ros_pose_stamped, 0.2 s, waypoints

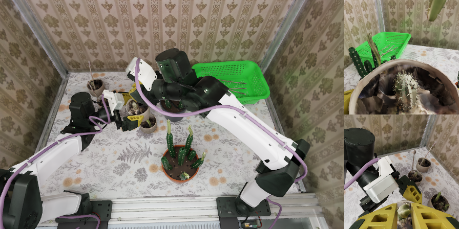R 288 83 385, 40 79 -46, 91 -39 11, 12. L 310 95 255, 34 -93 -11, -94 -34 -1, 82. Camera -91 -12 840, 54 -3 -84, -3 -100 2
right_pose: {position: {x: 0.2885, y: 0.0833, z: 0.3850}, orientation: {x: -0.697, y: -0.494, z: -0.458, w: 0.245}}
right_gripper: {position: 0.0120}
left_pose: {position: {x: 0.3097, y: 0.0945, z: 0.2545}, orientation: {x: 0.608, y: -0.429, z: 0.549, w: 0.381}}
left_gripper: {position: 0.0819}

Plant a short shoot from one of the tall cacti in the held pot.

right_pose: {position: {x: 0.2869, y: 0.0884, z: 0.3492}, orientation: {x: -0.706, y: -0.507, z: -0.423, w: 0.255}}
right_gripper: {position: 0.0067}
left_pose: {position: {x: 0.3097, y: 0.0946, z: 0.2544}, orientation: {x: 0.609, y: -0.429, z: 0.548, w: 0.381}}
left_gripper: {position: 0.0711}
